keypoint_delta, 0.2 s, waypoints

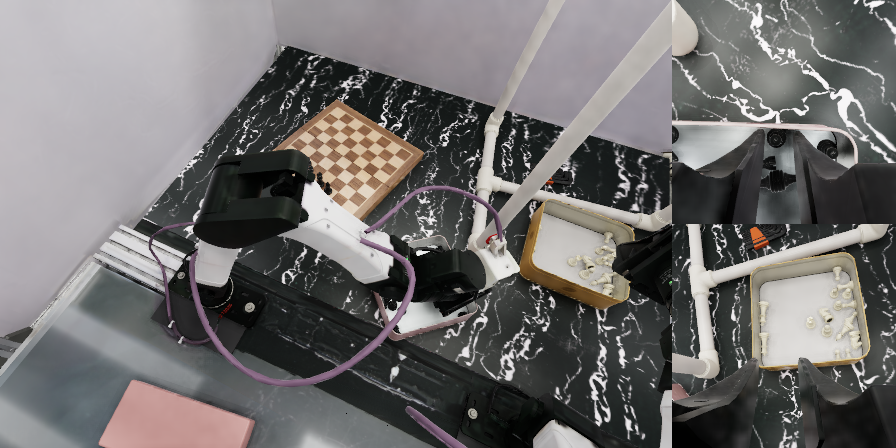R 445 476 223, 38 43 82, 86 16 -49, 30. L 249 676 232, 76 61 22, 28 -1 -96, 21. Camera 712, 1 87 49, 100 -1 0

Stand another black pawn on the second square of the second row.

R500500500504500498496499502 L500500500494500519506500481
